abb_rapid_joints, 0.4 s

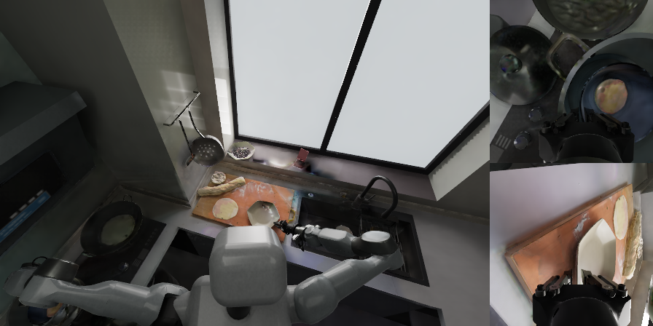R joints 37 21 -119 103 -15 3 10, 485 -222 248, 56 54 -63, 45 45 77, 19. L joints 78 31 36 -63 81 -18 -48, 125 837 374, -4 9 -99, -16 98 10, 13. Camera -100 -38 1499, 67 -1 -74, -5 -100 -3
T_ROB_R: MoveAbsJ [37.2,21.2,-119.1,102.5,-15.0,3.2,9.8], vmax, fine, tool0;
T_ROB_R: g_MoveTo 18.9;
T_ROB_L: MoveAbsJ [77.5,30.8,36.4,-62.6,80.8,-17.8,-47.8], vmax, fine, tool0;
T_ROB_L: g_MoveTo 12.9;

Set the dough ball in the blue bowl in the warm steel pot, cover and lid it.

T_ROB_R: MoveAbsJ [44.2,11.1,-121.6,106.9,-19.9,5.9,4.9], vmax, fine, tool0;
T_ROB_R: g_MoveTo 20.3;
T_ROB_L: MoveAbsJ [75.6,35.9,39.4,-63.3,80.6,-17.9,-52.6], vmax, fine, tool0;
T_ROB_L: g_MoveTo 13.4;
